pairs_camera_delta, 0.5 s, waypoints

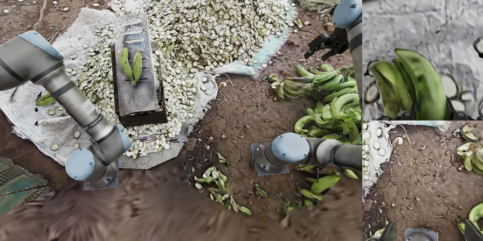R 529 -248 747, -25 41 88, 97 2 26, 87. L -791 -338 1201, -19 14 97, 71 -66 23, 36. Camera 1032, -1 -39 -92

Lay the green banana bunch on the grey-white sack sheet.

R: grip=+1 | L: position x=+0 y=+3 z=+5 rotation rx=-0.1 ry=+0.1 rz=+0.1 grip=-36
